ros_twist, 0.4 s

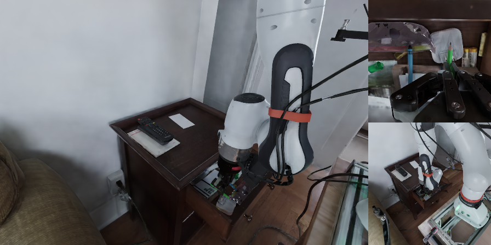R 351 65 192, 0 1 -100, -2 100 1, 6. Camera 185 462 691, 58 -62 -52, -69 -72 8

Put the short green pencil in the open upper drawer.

twist: {linear: {x: 0.000, y: 0.000, z: 0.001}, angular: {x: 0.01, y: 0.01, z: -0.01}}
gripper: {position: 0.021}
